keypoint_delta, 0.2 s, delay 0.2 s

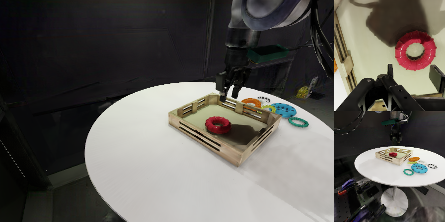R 210 244 512, -4 100 0, -86 -3 -51, 55. Camera 369, -2 49 87, 100 4 0

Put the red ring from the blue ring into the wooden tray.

R496502506504497498512501502
